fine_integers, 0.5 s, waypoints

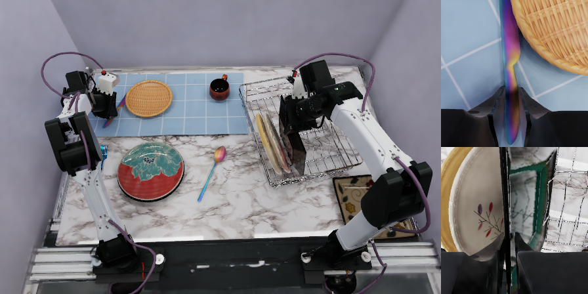R 337 -171 194, 40 29 -87, 22 -95 -21, 10. L 541 433 19, 61 -28 -74, -41 -91 0, 17. Camera -166 43 953, 50 -1 -86, -1 -100 1
33675,-17091,19417,-28017,-2500,-6308,1036,54071,43341,1909,27359,-5802,10502,1715

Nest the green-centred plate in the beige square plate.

31597,-18164,26609,-25910,-2200,-7519,0,53028,43511,2567,28366,-3438,10326,0
